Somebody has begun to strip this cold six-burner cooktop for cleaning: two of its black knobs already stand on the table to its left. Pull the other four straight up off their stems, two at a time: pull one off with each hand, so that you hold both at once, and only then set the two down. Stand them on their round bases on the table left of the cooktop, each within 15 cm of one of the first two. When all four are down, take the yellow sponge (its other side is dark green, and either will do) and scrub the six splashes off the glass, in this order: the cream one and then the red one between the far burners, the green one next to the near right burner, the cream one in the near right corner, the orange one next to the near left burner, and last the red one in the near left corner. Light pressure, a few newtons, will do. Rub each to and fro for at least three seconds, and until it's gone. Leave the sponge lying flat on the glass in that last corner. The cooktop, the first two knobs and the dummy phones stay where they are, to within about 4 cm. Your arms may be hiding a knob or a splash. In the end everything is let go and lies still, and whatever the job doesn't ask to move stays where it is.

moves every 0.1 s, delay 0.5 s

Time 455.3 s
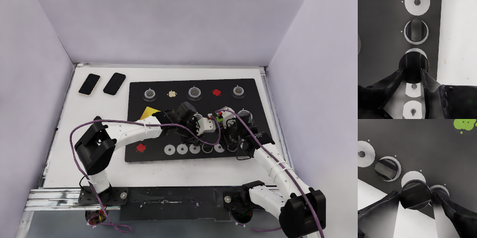C561 R561719352470579554586498551044 L531718348569572508511501401017

hold
hold
R500502500
R500502500
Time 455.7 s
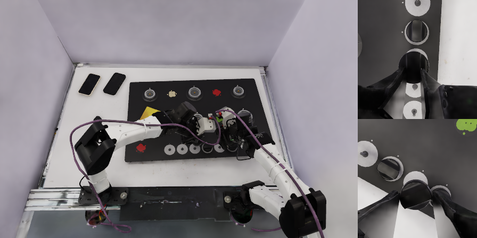C561 R560719352468578554586499552044 L531718348569572508510501401017

R500502500
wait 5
R490502501 L488502502500496500490
R480502502500498500490 L477502505500493500490
R468502504501497500490 L463503507500490500490
R462500507502496501490 L453502510500487499490
R460496511504498501490 L451499514501485498490
R458493514505499502490 L452500514501484498490
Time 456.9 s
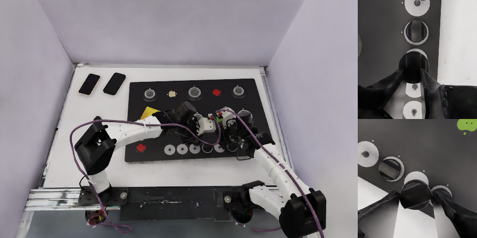C561 R560719352468578553586500551044 L531718348569572508510501400017

R456488517507499503490 L453502513501484499490
R454485520508499504490 L453504512501484499490
R465485519507500504490 L464505510501487500490
R464485518507500503490 L463505510501487500490
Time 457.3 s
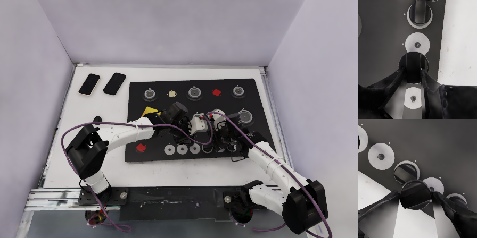C561 R551722350465580548582502557044 L521719349567573511516500401017

R462486517507500503490 L461506511501486500490
R455487516507498503490 L452509511500484501490
R463487515506499503490 L461507509500486501490
R464487516506499504490 L463506508500487500490
